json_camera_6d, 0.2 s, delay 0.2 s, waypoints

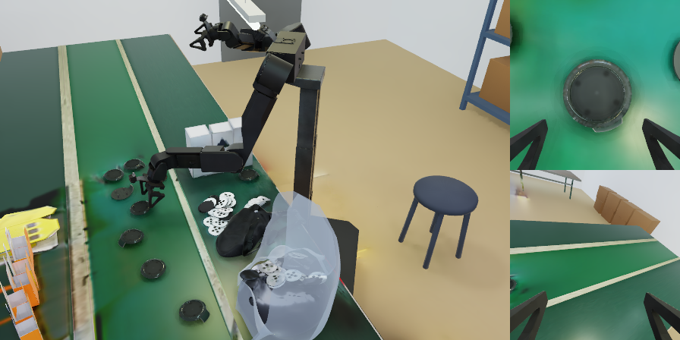R -282 -612 2089, -93 11 36, 14 -78 61, 99. L -446 119 1864, -36 87 33, -49 -48 73, 99. Base. Camera 1205, 0 -83 -56
{"right": {"position": [-0.282, -0.612, 2.089], "rotation": [-0.344, -0.614, -0.710, 0.141, -0.782, 0.608], "gripper": 0.099}, "left": {"position": [-0.446, 0.119, 1.864], "rotation": [-0.795, -0.102, -0.598, -0.487, -0.480, 0.729], "gripper": 0.099}, "base": [0.000, 0.000, 0.000]}

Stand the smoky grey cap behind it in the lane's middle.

{"right": {"position": [-0.282, -0.612, 2.089], "rotation": [-0.343, -0.615, -0.710, 0.142, -0.781, 0.608], "gripper": 0.099}, "left": {"position": [-0.455, 0.132, 1.879], "rotation": [-0.789, -0.100, -0.606, -0.496, -0.478, 0.725], "gripper": 0.100}, "base": [-0.001, 0.000, 0.000]}
